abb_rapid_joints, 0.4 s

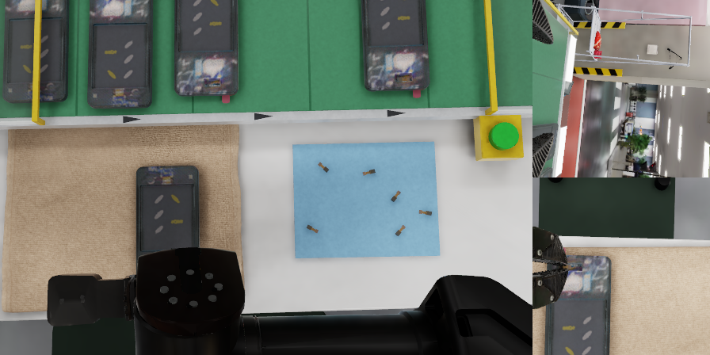R joints -59 -39 81 -132 -27 86 32, 296 -66 50, -1 19 -98, 100 2 0, 4. L joints 21 19 8 -112 25 -2 5, 497 362 165, 100 9 -4, 9 -99 8, 95. Camera 341 -201 840, 12 2 -99, -2 -100 -3
T_ROB_R: MoveAbsJ [-58.8,-38.5,80.7,-132.4,-27.2,86.5,32.3], vmax, fine, tool0;
T_ROB_R: g_MoveTo 3.7;
T_ROB_L: MoveAbsJ [21.4,19.4,7.6,-111.7,24.5,-2.5,5.3], vmax, fine, tool0;
T_ROB_L: g_MoveTo 94.6;

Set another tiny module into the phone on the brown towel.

T_ROB_R: MoveAbsJ [-59.1,-35.9,80.0,-131.4,-33.3,88.9,26.3], vmax, fine, tool0;
T_ROB_R: g_MoveTo 0.0;
